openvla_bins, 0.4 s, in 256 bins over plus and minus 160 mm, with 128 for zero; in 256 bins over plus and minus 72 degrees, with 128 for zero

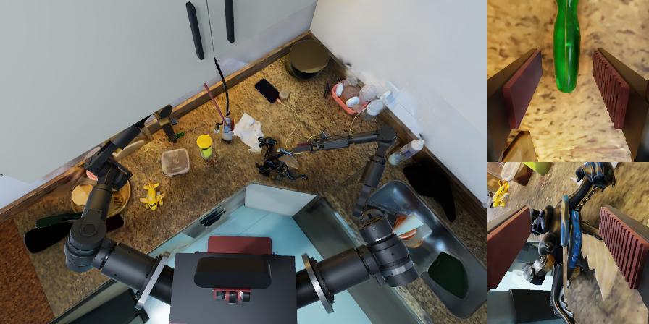R 245 -63 1248, -87 13 47, 42 -30 86, 56. L -352 -126 1386, -1 34 94, 48 83 -29, 43. Camera 1294, 0 -33 -94

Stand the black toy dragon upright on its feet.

110 133 139 127 129 129 143 128 123 109 128 128 128 131
